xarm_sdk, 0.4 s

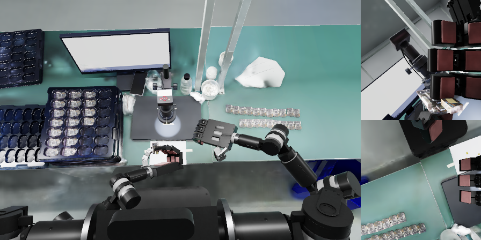R 366 -230 232, -49 57 -66, 85 14 -51, 82, tips -32 88 164, -4 174 197, -10 199 174, -8 218 145. L 402 21 209, 62 19 -76, -42 90 -12, 0, tips -14 -101 156, -23 -89 112, -30 -107 88, -29 -126 65. Camera 60 -48 1466, 34 -2 -94, -4 -100 1
right.set_servo_cartesian([366.1, -230.5, 231.8, -142.6, -33.4, 76.3])
right.set_gripper_position(593)
right.move_thumb(-31.5, 88.2, 164.5)
right.move_index(-4.3, 173.9, 197.3)
right.move_middle(-9.6, 198.7, 173.8)
right.move_ring(-7.8, 217.8, 144.7)
left.set_servo_cartesian([402.1, 21.0, 209.2, -170.9, 39.8, -149.3])
left.set_gripper_position(0)
left.move_thumb(-14.5, -100.7, 155.7)
left.move_index(-22.9, -88.8, 112.2)
left.move_middle(-29.8, -106.6, 88.4)
left.move_ring(-28.8, -125.7, 64.5)

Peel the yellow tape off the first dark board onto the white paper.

right.set_servo_cartesian([367.4, -215.5, 231.0, -139.2, -32.9, 80.0])
right.set_gripper_position(554)
right.move_index(-10.1, 168.5, 192.7)
right.move_middle(-15.2, 193.2, 169.4)
right.move_ring(-13.4, 212.0, 140.4)
left.set_servo_cartesian([406.7, 8.0, 196.1, -175.0, 42.2, -154.8])
left.move_thumb(-14.6, -100.6, 155.8)
left.move_index(-22.7, -88.9, 112.3)
left.move_ring(-28.7, -125.7, 64.5)
